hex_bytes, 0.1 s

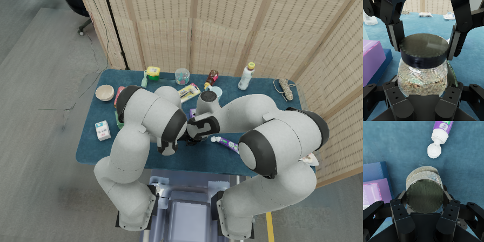R 119 1009 482, -1 100 0, -2 0 -100, 61. L 107 1070 479, 87 45 21, 23 0 -97, 70. Camera 1106, 1 88 47, 100 -1 0

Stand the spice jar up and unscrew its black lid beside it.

8037FB7FF7FE7FE722BE7800800800800800800A6B
